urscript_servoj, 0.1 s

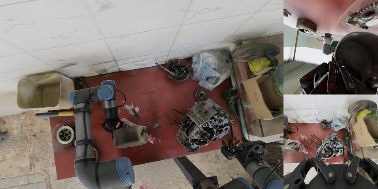R joints -73 -54 -113 -77 82 16, 372 -364 419, 47 1 -88, -1 -100 -1, 88. L joints -90 -140 -59 -149 96 -11, 457 199 163, -98 9 -20, -5 -98 -19, 8. Camera 564 18 1343, 9 -2 -100, -18 -98 0
servoj([-1.2655, -0.9392, -1.9643, -1.3355, 1.4381, 0.2729]) # right
rq_move(0) # right
servoj([-1.5689, -2.4468, -1.0366, -2.5940, 1.6679, -0.1909]) # left
rq_move(231) # left

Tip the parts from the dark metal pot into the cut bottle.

servoj([-1.5699, -2.4844, -0.9968, -2.6571, 1.6682, -0.1978]) # left
rq_move(255) # left
